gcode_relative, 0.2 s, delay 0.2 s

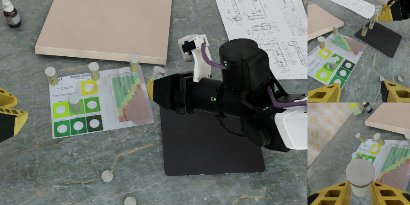R 301 -8 136, 42 83 -36, 60 -56 -58, 19. L 228 223 175, 43 -79 -43, -80 -56 22, 43. Camera -112 2 711, 55 -1 -83, 0 -100 1

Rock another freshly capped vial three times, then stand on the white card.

T1 G91 G1 X0.2 Y0.4 Z-0.1 A1.4 B3.6 C-1.0 S0.0
T2 G91 G1 X-5.6 Y4.7 Z-10.4 A1.6 B-1.3 C0.4 S42.5
